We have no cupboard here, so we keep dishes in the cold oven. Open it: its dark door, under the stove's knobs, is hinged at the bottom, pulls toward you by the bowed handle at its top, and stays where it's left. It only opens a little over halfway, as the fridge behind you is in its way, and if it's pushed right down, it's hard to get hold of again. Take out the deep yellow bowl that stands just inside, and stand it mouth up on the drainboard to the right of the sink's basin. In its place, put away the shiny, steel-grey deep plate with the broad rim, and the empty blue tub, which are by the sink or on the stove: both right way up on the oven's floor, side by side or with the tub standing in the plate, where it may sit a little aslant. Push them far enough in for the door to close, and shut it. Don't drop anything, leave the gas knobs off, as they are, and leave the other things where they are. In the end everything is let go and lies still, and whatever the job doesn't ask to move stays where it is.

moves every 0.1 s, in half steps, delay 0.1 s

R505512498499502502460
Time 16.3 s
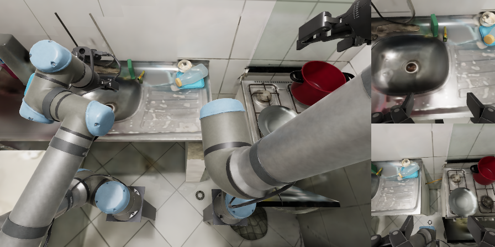C561 R576572341499587548600502499088 L423650371502590544600500497087

R512524496499506502460
R528556487500512506460
R539578480501518509460
R555610473500524513460
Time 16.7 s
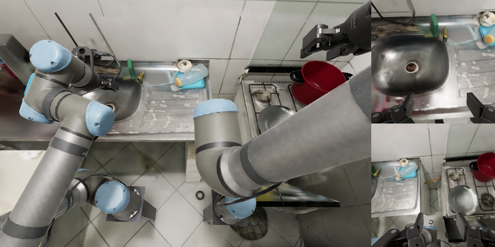C561 R581581339498587548600506492047 L423650371502590544600500497087

R559622473500526513460
R564632470499528515467
R564630470499528515481
R564630470498528516493
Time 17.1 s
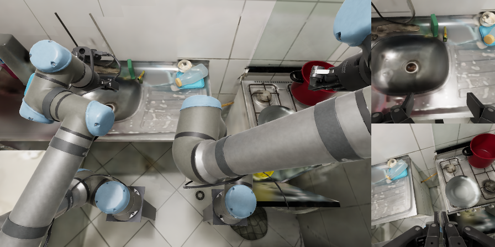C561 R592604334499588548596514476001 L423650371502590544600500497087

R564632470498528516500
R564630470501530515500
R566632471499530515500
R566630471499528515500
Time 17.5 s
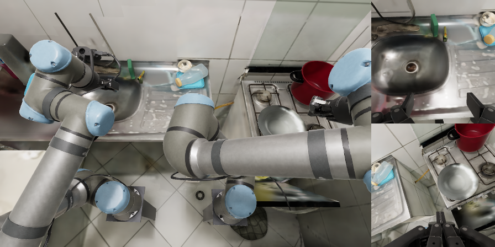C561 R604628329499588548588523458000 L423650371502590544600500497087

R564632470499528515500
R562630470501528515500
R564632470501530515500
R566630471498528516500
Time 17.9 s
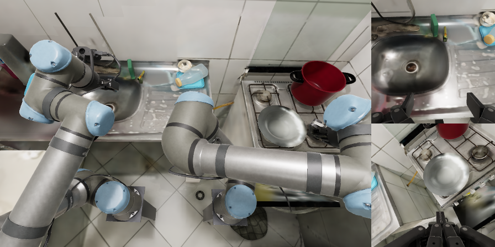C561 R616652323499588548577531444000 L423650371502590544600500497087

R567632469498528516500
R565630469498528516500
R564632470501528515500
R564632470501528515500
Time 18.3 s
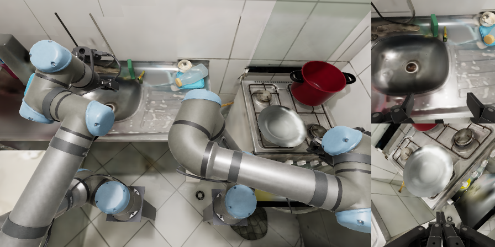C561 R628676318499588547562538431000 L423650371502590544600500497087

R564632470501528515500
R564632470499530515500
R564632470499530515500
R564632470498530516500
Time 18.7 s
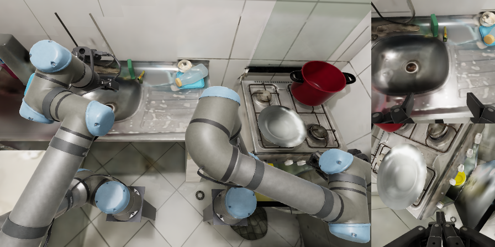C561 R639700312500588547545542421000 L423650371502590544600500497087

R565632469500528517500
R564632470500528517500
R564632470501528515500
R564632470499528515500
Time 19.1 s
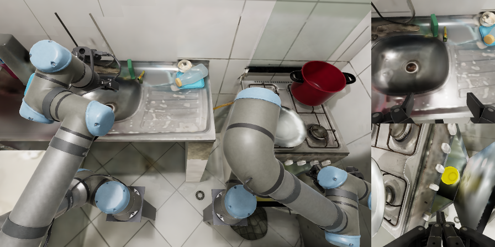C561 R651724307499588547525546415000 L423650371502590544600500497087

R564632470499528515500
R557620474499526515500
R551606476501524513500
R537572482501516509500
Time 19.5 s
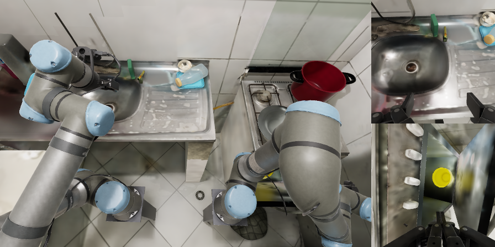C561 R662746302499588547507547412000 L423650371502590544600500497087

R526548486500510506500
R513520494
R507508498
hold
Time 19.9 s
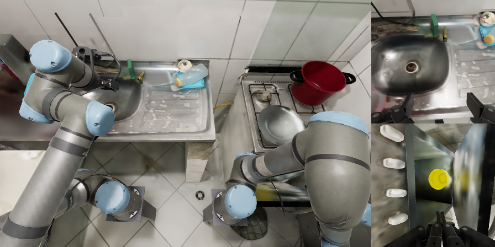C561 R665752301498588547501547412000 L423650371502590544600500497087

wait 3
R502508494496500499500
R503518491490500498500
R509546480477500500500
R512566474466500500500
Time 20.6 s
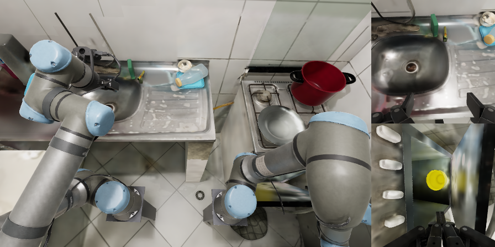C561 R666755299499591541502541409000 L423650371502590544600500497087

R516588463455500500500
R518594458449500498500
R515590465455502500500
R516580474464502499500
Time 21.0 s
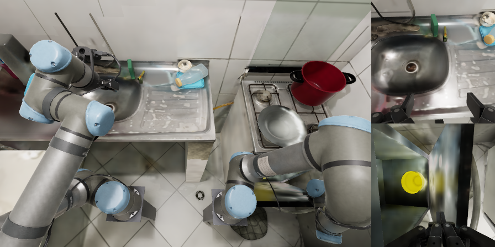C561 R669771292500599512502512401000 L423650371502590544600500497087

R514574492478500501500
R511576504487500500500
R509568510
R511562506
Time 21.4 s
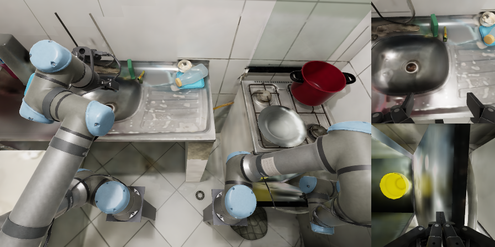C561 R672785292500600502501502400000 L423650371502590544600500497087

R516544487497500501500
R522534470496500500500
R523528444491500501500
R521534431487500500500
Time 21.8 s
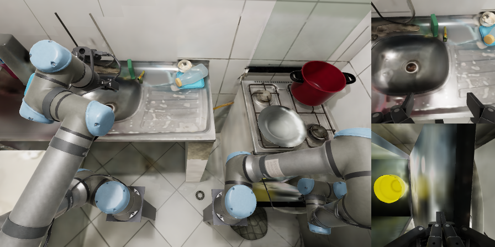C561 R675791287500600500501500400000 L423650371502590544600500497087

R520546411483500500500
R518554398479500499500
R519564392478500501500
R518566394478500501500
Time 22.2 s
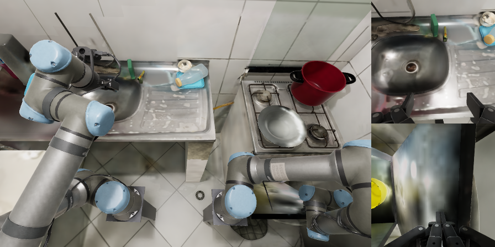C561 R679800270500599488501488401000 L423650371502590544600500497087

R517564408480500501500
R511558417483500500500
R511554429485500499500
R510552433487500500500
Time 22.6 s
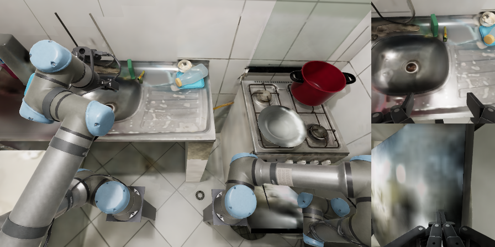C561 R682811255500597477501477403000 L423650371502590544600500497087

R509544448491500501500
R504536459493500502500
R505528468494500500500
R504528472494500500500
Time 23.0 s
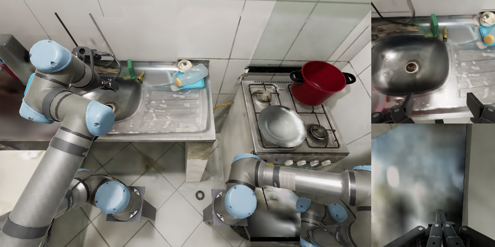C561 R683818247500596471502471404000 L423650371502590544600500497087

R503524474
R502522477497500501500
R501512485
R498506493
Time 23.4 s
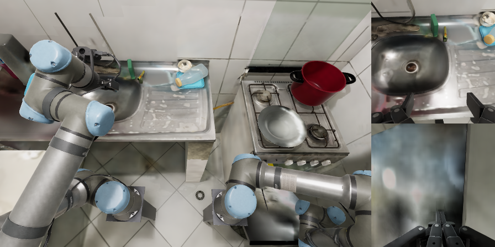C561 R684822243500595469502469405000 L423650371502590544600500497087

hold
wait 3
R496496511
R493488525
R486476556502502501540
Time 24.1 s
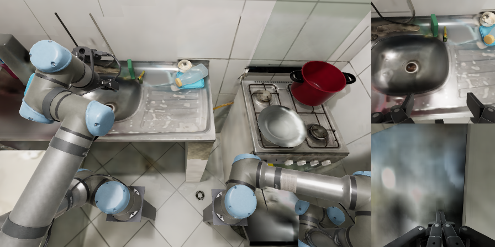C561 R683821244500595469502469405000 L423650371502590544600500497087

R482466577503504503540
R480484589507514509540
R482504583514522514532
R480530589522534521521
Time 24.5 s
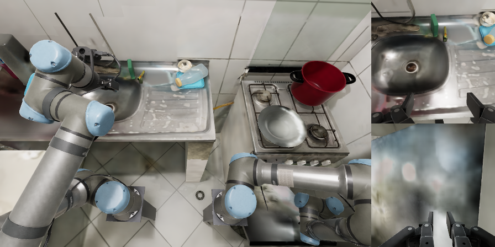C561 R679819258493596474496474404037 L423650371502590544600500497087

R477536598527538525509
R474546610529544530500
R469550614531546531500
R470552617531548533500
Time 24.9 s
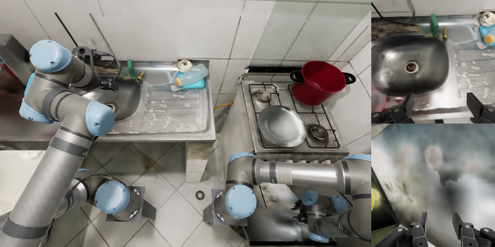C561 R675826277471596497473489404045 L423650371502590544600500497087

R470550617532548533500
R472550617532546533500
R472550617533546531500
R472550617531548531500
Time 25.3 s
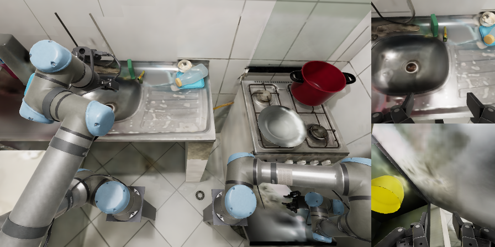C561 R669835299456586527447499415045 L423650371502590544600500497087

R472550617531548533500
R472552611529544530500
R475552604526538527500
R476570606520528520500
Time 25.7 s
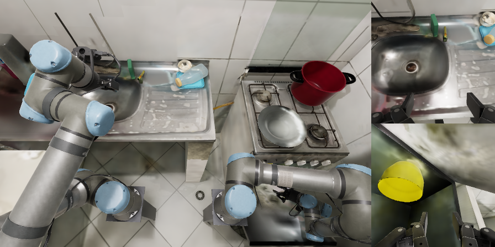C561 R664845319453569555425501434045 L423650371502590544600500497087

R479586609515522516500
R480594599507512509500
R483586586503506503500
R489562558
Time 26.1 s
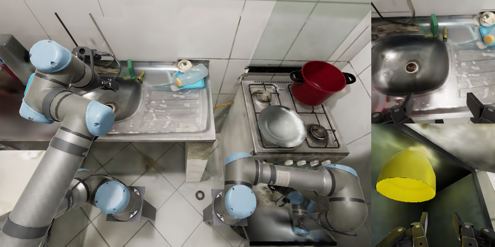C561 R661860337454562563419500441045 L423650371502590544600500497087

R492544540
R498518516
R499508508
hold
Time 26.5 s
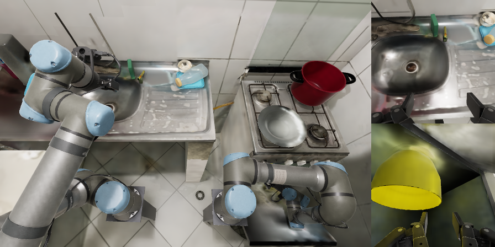C561 R660866341454562564419500441045 L423650371502590544600500497087

hold
R493508506
R487516512
R474532524
R469542531
R469546533
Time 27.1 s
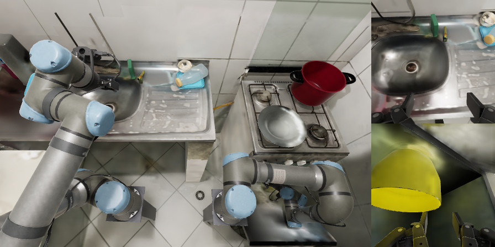C561 R656870345454562564419500441045 L423650371502590544600500497087

R473542533
R474538531
R475538533
R479534528
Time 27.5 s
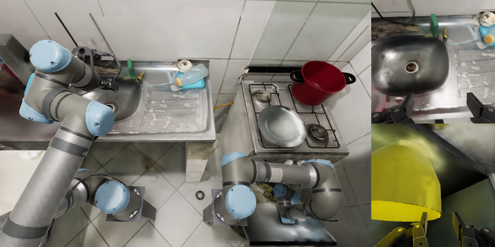C561 R651878351454562564419500441045 L423650371502590544600500497087

R483528524
R490516511500500500460
R496506505500500500460
R499500502500500500460
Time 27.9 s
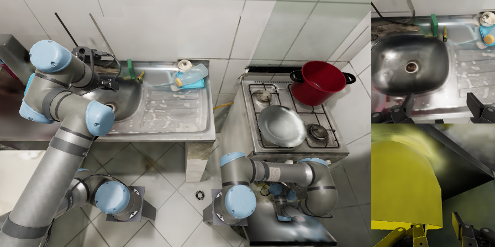C561 R649881354454562564419500441030 L423650371502590544600500497087

R499500502500500500470
R499500502500500500485
R500500500500500500493
R500500500500500500493
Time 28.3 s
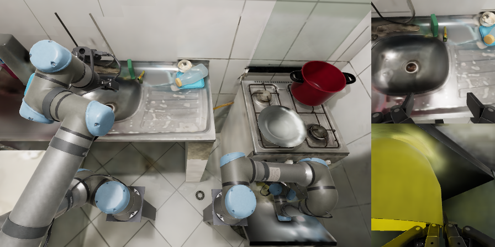C561 R649881354454562564419500441007 L423650371502590544600500497087

R500500500500500500493
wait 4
R500492496
R499486491
R498470482
R498458476
R499460478
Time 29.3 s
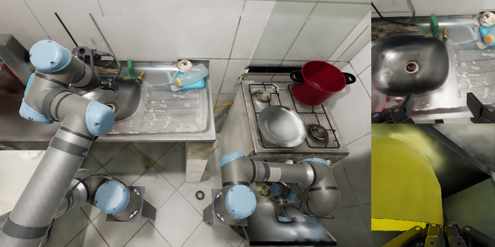C561 R648877351454562564419500441007 L423650371502590544600500497087

R500470483
R503486491
R502494494
R505500498
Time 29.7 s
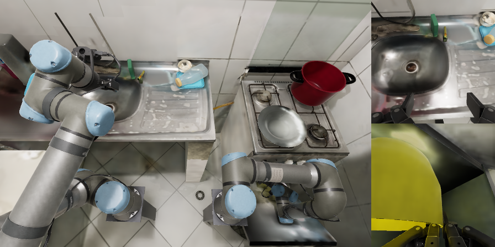C561 R648873349454562564419500441007 L423650371502590544600500497087

R503500499
hold
hold
R502488488
R503476480500498500493
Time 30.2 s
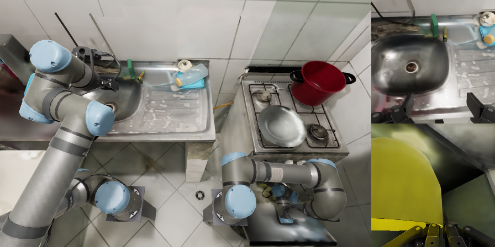C561 R648873349454562563419500441007 L423650371502590544600500497087

R509446452498496499493
R513424435496492499493
R516398410493492495493
R516388404493490495493
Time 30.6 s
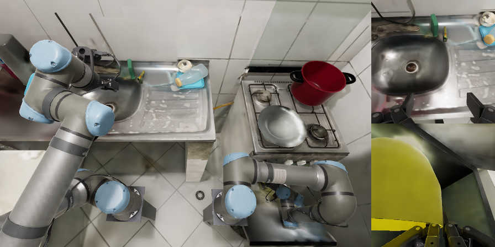C561 R650861338452564560421499438007 L423650371502590544600500497087

R507378400494488493493
R500374402496486494493
R485372407494484493493
R480372410493484495493
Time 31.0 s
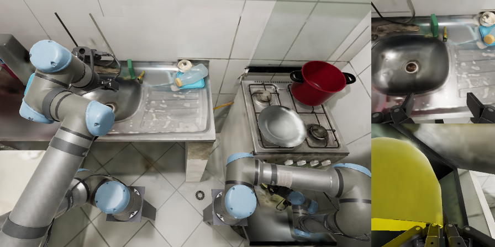C561 R650838320450568554427500432007 L423650371502590544600500497087

R467370417494482493493
R461370420496480494493
R454368423496478494493
R456370422494478493493
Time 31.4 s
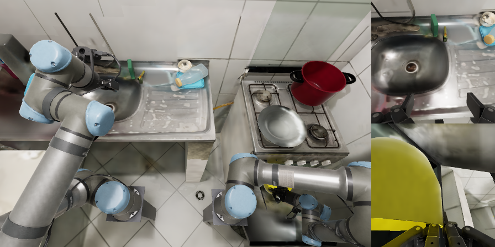C561 R643815305446571545436500423007 L423650371502590544600500497087

R456366428494480493493
R458364434496482494493
R463358444498486495493
R467354451498488495493
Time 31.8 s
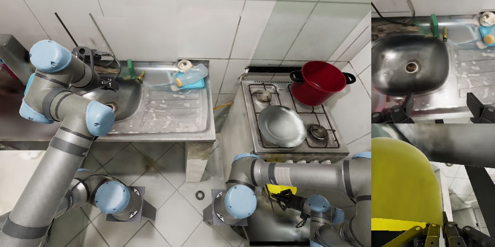C561 R635790293444574536445499416007 L423650371502590544600500497087

R472350466497490497493
R473346475498490499493
R478344485498494499493
R479344488
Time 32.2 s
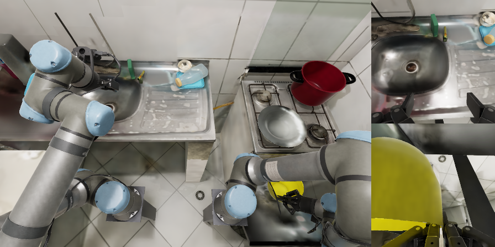C561 R630762288442575532450499413007 L423650371502590544600500497087

R481344493501498498493
R482344491501496498493
R481344495500494500493
R478344496
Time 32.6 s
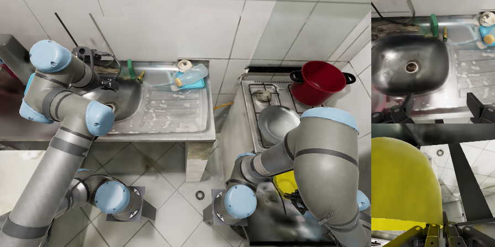C561 R626733286442575531452499412007 L423650371502590544600500497087

R466348511500494500493
R456352522501494498493
R440364542500490500493
R431374555500490500493
